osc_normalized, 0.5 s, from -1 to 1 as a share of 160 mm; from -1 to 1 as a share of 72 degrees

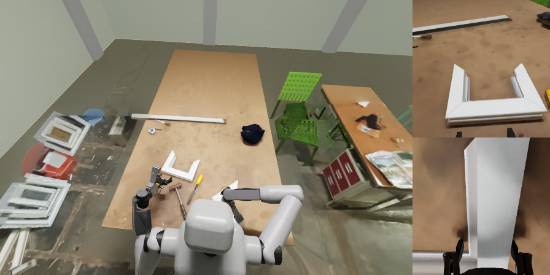R 277 -81 22, 7 5 -100, -61 79 0, 70. L 409 325 120, 78 -22 -58, -28 -96 -1, 70. Camera -84 29 1221, 62 3 -79, 8 -100 2

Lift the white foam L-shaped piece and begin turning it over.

[0.002, -0.001, -0.012, 0.000, 0.000, 0.000, 0.18, 0.000, 0.000, 0.000, 0.000, 0.000, 0.000, -1.00]
